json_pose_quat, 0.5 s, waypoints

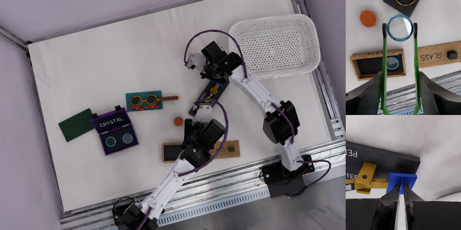R 420 -134 53, 11 14 -98, 82 -58 1, 0. L 219 13 160, 37 -16 -92, -32 -95 4, 49. Camera 219 108 1322, 8 -2 -100, -26 -97 0
{"right": {"position": [0.420, -0.134, 0.053], "rotation": [0.036, -0.885, -0.458, -0.079], "gripper": 0.000}, "left": {"position": [0.219, 0.013, 0.160], "rotation": [0.051, 0.967, -0.154, 0.198], "gripper": 0.049}}

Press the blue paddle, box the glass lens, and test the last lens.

{"right": {"position": [0.421, -0.133, 0.053], "rotation": [0.036, -0.885, -0.458, -0.081]}, "left": {"position": [0.247, -0.009, 0.114], "rotation": [0.047, 0.967, -0.159, 0.192], "gripper": 0.039}}
